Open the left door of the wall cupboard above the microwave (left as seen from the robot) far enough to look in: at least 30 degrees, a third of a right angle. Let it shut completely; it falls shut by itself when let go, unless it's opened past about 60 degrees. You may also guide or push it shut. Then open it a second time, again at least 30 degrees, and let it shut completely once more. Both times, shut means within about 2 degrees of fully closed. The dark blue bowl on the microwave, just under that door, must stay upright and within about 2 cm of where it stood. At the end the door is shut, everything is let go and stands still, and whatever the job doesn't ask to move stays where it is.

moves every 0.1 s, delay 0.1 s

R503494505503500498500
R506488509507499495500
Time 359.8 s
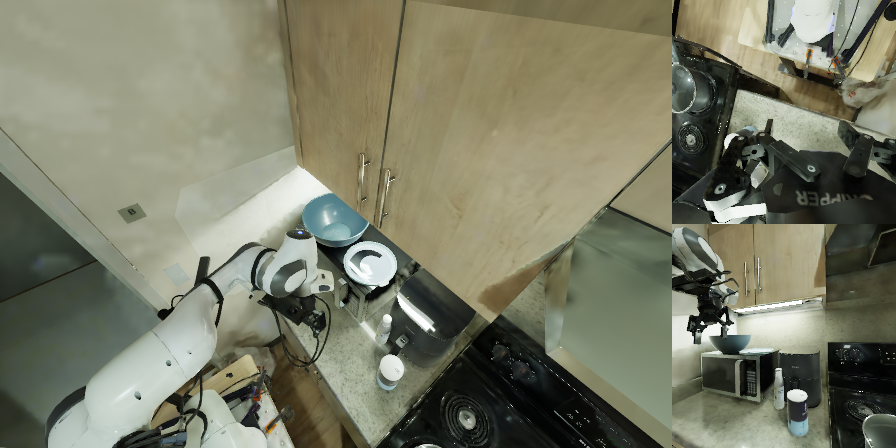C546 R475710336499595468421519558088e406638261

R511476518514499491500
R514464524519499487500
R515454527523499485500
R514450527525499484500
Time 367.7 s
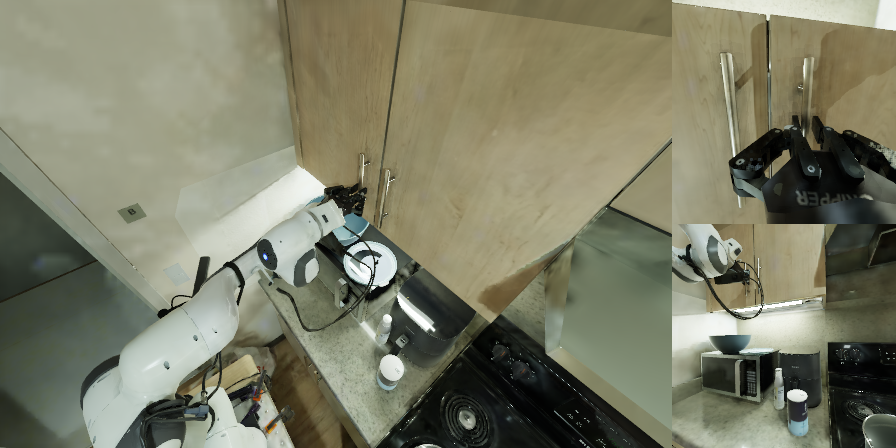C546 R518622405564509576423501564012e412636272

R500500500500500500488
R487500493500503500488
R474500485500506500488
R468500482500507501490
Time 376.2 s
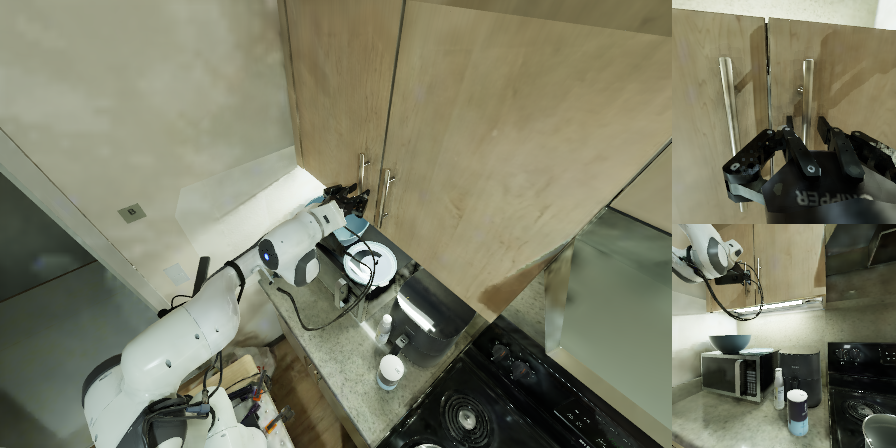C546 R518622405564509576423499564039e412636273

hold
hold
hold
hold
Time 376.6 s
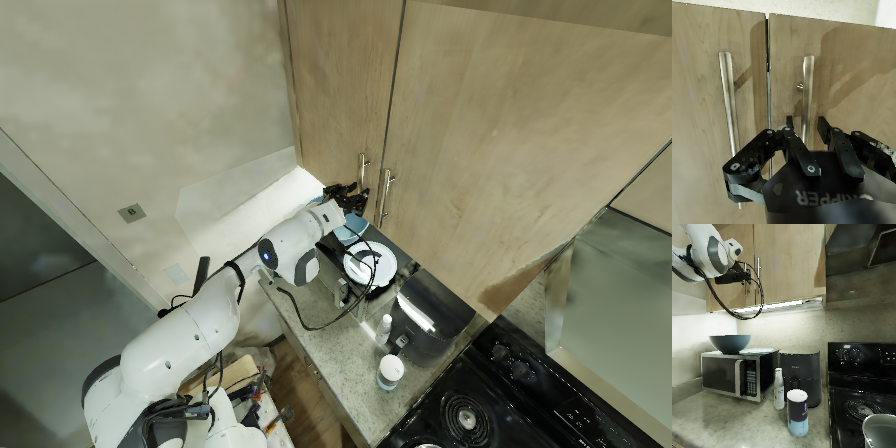C546 R518622405564509576423500564039e413636272

hold
hold
R500500500500500500485
R499500500500500500485
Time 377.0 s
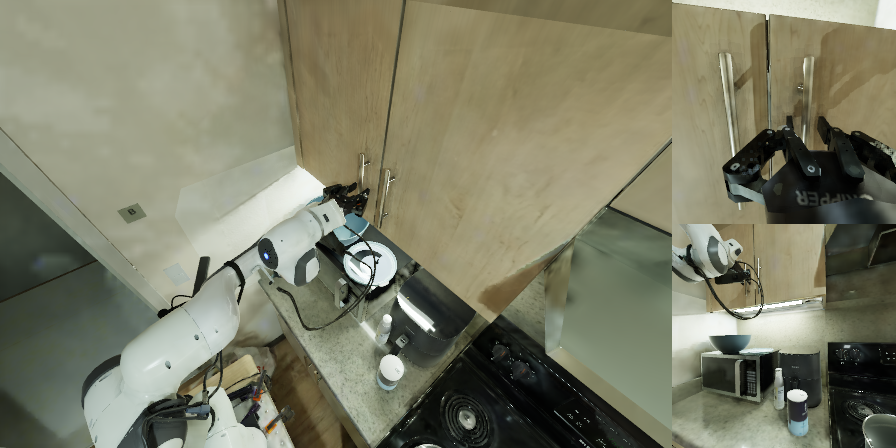C546 R519622405564509576423500564039e413636272

R499500499500500500472
R499499499500500500486
R499499499500500500476
R499499499500500500488
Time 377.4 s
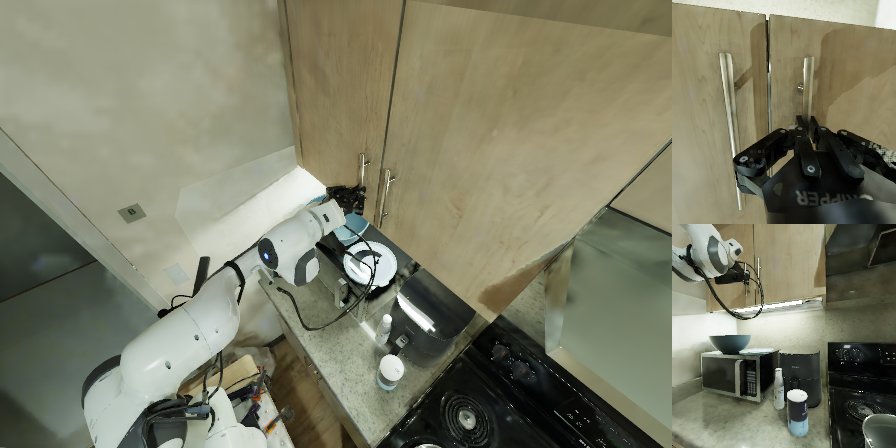C546 R519622405564509576423500564013e412636272

R486500491500503500487
R473500484500506500487
R467500480500507500490
R454500475501509500490
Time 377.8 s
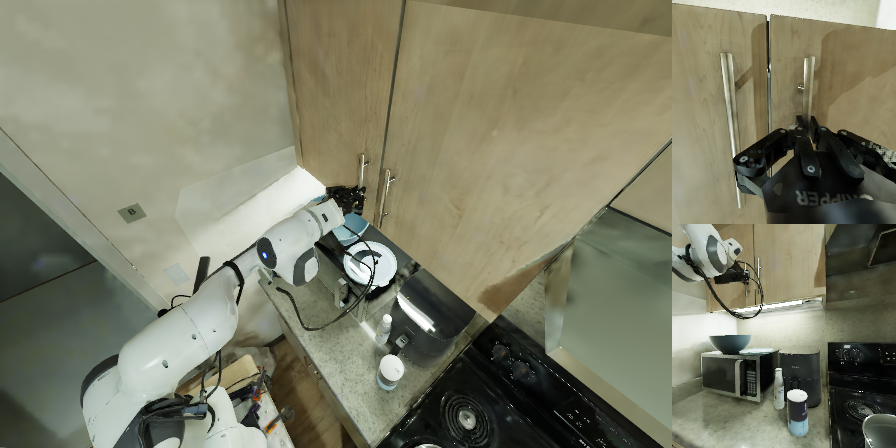C546 R516622404566510574425501566013e406638272

R445500472502510500490
R438500470502511500490
R445499475502509499490
R443499477503509499490
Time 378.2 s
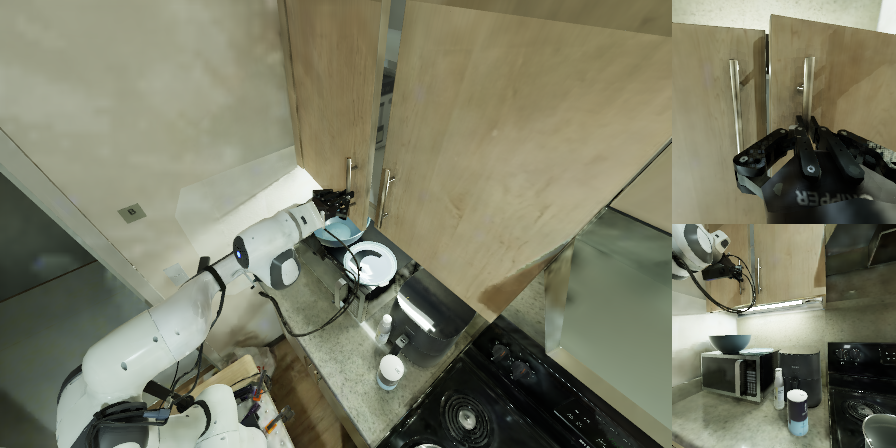C546 R506622398571512569430502572013e394641272

R443499480503509499490
R441499482504510499490
R450499486504509498490
R448499488504509498490
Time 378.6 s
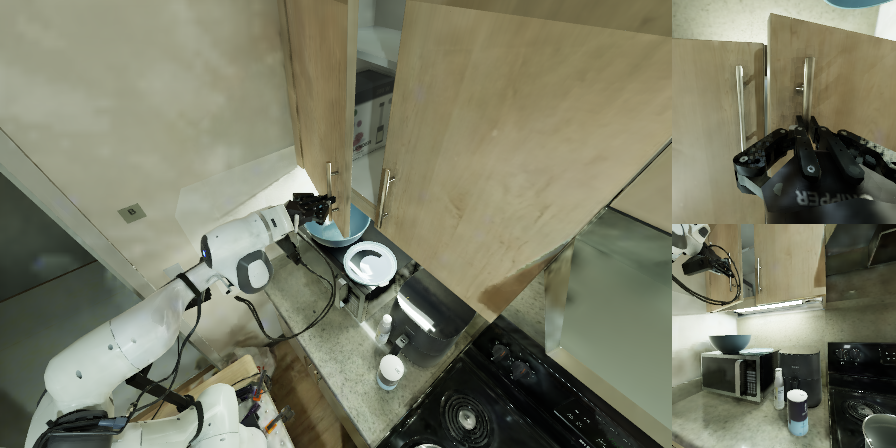C546 R492622393577512563437502577013e377650270

R447499490504509498490
R446499491504509498490
R453499493504508498490
R456499496504507497490
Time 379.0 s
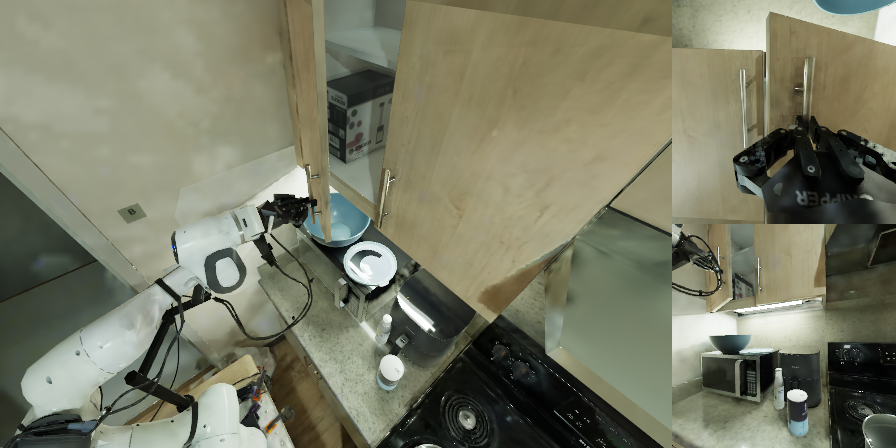C546 R481622391581513557442502581013e367658269

R462499498505507497490
R469499499505506497490
R475499500504506498490
R480499500504506498490
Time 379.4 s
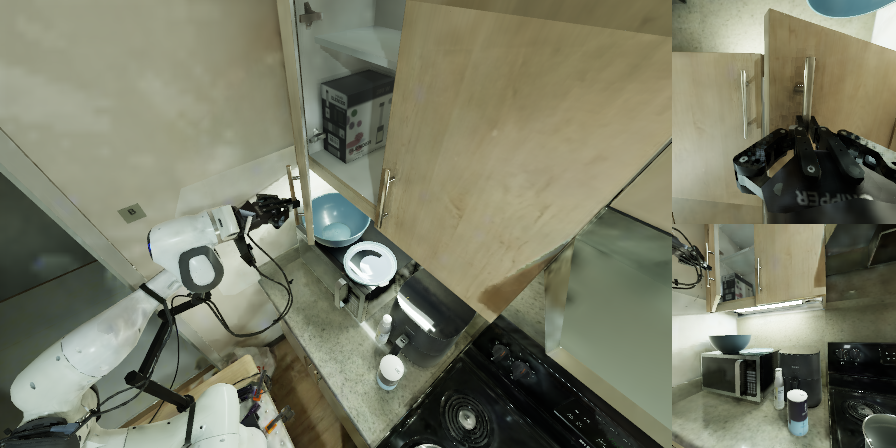C546 R471622390583511554445502584013e360665269

R484499500504505499490
R487499500504505499490
R489499500503504499490
R490499500503504498490
